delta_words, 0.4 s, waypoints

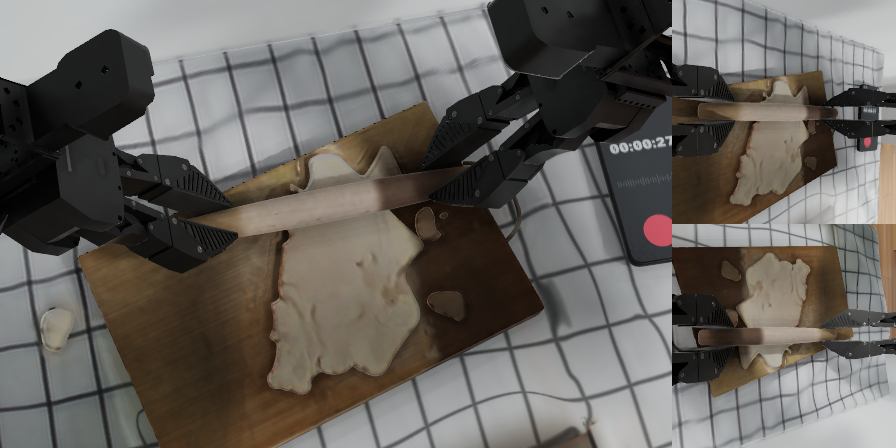R 85 721 329, -55 82 -12, -22 -1 98, 21. L -93 723 291, 56 82 12, 22 0 -98, 21. Camera 765, 0 93 37, 100 0 0

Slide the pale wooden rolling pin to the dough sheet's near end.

R right 8 up 4 near 35 tipaway 0 close 5 L right 9 up 4 near 37 tipaway 0 close 5
